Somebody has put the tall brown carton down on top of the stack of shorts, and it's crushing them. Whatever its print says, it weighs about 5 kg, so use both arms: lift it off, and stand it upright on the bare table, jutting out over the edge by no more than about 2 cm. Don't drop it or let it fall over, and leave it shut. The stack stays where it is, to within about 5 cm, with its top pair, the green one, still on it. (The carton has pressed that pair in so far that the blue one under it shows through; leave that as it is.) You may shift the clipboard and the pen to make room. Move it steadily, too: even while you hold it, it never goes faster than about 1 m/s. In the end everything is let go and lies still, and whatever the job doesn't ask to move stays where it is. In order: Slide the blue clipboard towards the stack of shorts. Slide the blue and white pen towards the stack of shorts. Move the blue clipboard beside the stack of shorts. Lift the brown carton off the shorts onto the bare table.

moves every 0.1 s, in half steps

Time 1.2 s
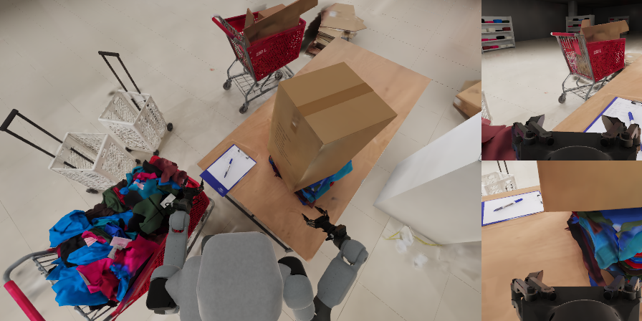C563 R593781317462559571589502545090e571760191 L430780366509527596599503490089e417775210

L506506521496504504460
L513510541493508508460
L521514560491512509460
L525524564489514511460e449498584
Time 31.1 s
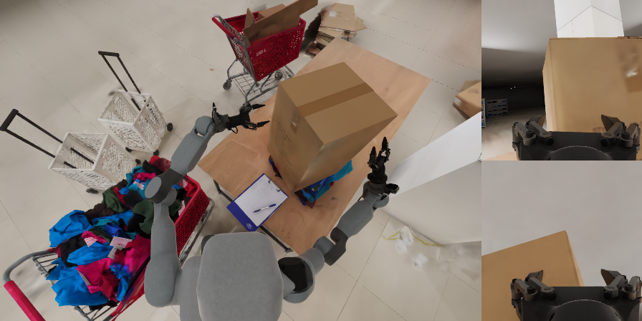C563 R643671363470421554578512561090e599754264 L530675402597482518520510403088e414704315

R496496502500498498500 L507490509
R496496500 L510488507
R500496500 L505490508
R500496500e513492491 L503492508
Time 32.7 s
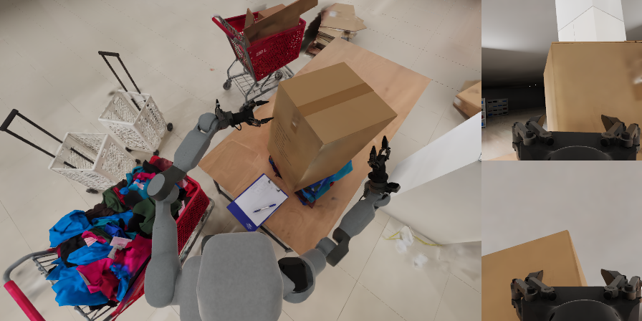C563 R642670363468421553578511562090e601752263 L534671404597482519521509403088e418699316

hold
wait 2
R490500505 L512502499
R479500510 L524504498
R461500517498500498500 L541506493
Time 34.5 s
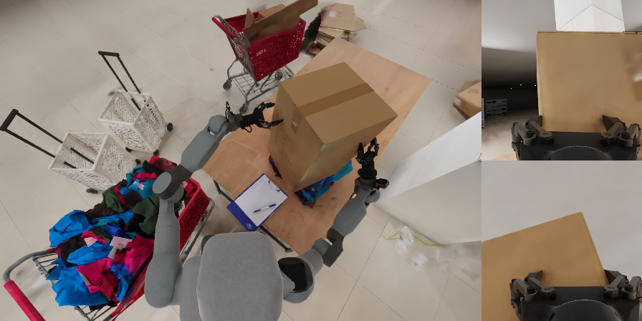C563 R630670368467422553578509562091e596756262 L545672401596481518520508402090e423698318

R461512511496494494500 L548498446502514502500
R461512511496494494500 L548498446504514502500
R465506509496494494487 L546492445504514502488
R469502506498494494487e508496495 L546484445504514500488
R469502506498494494488 L546486447504514500489
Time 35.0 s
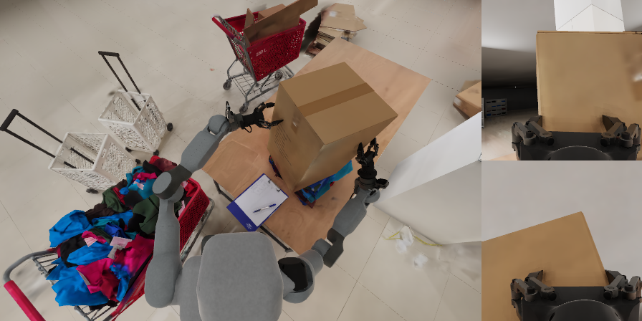C563 R630670368467422553578509562090e597756261 L545672401597481518520508402089e423698318

R467504507498494494489 L546486447504514500490e514484503
R467502507498494494489 L546486447504514500490e514486503
R467502507498494494490 L544488445504514500490
R467502507498494494490 L544488445504514500490
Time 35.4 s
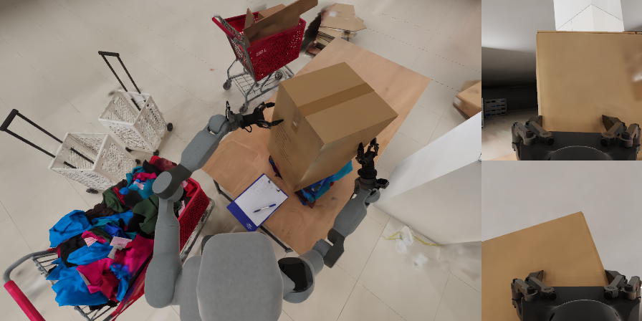C563 R630670368467422553578509562089e597756261 L546672401597482518520508402089e423696318

R467502505498494494490 L544488445504514500490
R465502505498494494490 L544486445504514500490
R465502505498494494490 L544486445504514500490
R449500506499492492490 L556478430504516498490
R433496507499490488490 L569472413506520498490
R432482501503488486490 L569452407508522495490
R430468493505488486490 L568434403509522493490
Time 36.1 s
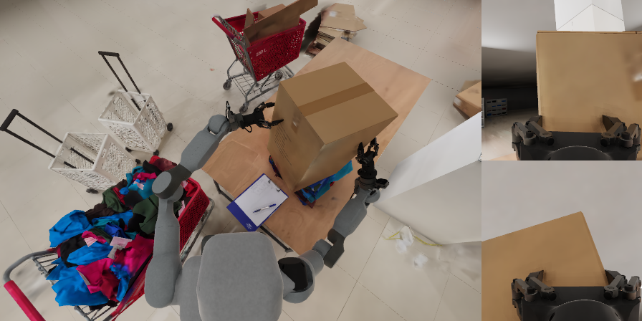C563 R630670368468422553578510562089e598756261 L546671401597482518520508402089e423696318

R432458493505488486490 L564424405509522493490
R431450491505488486490 L562414405508522495490
R431438489505490484490 L560402404511522493490
R431444485507490485490 L560406404511522491490
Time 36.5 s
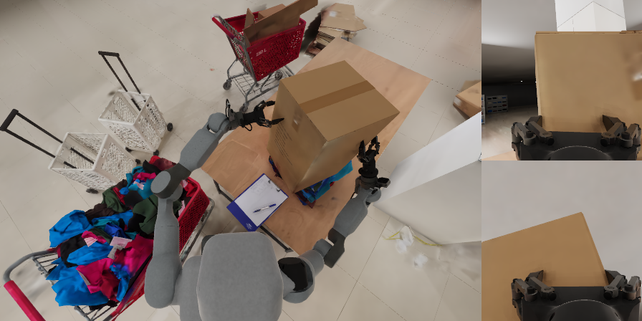C563 R630667368468422554578511562089e598755261 L546668401597483519520508402090e423694318

R431438481507490485490 L558402404511524491490
R425432484505488484490 L549394408511522491490
R427440482507488485490 L549402408511522491490
R421432480509490485490 L545396407511520491490e508458501
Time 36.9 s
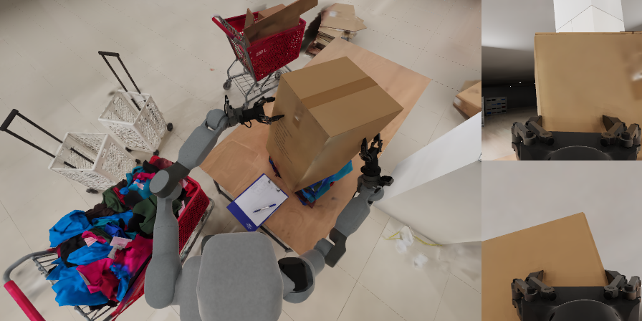C563 R629662368467422554577511562089e599754262 L545663400597483518520509402090e423692318

R402438490507486485490 L521402413509518491490e486460497
R384438497507484485490 L501402416511516491490
R371454504507482487490 L490418421511512493490
R369468506507482489490 L488432423511512493490
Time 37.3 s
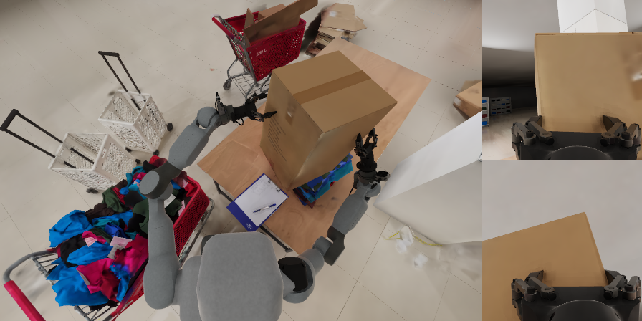C563 R621656370465423553575510565089e598754264 L536657400596483521522509403090e414688316

R390472497507484489490 L510436421511514493490
R386470495507484487490 L508436422511514491490
R378468496509484487490 L496438423509512491490
R384468493509484487490 L504438426509514493490
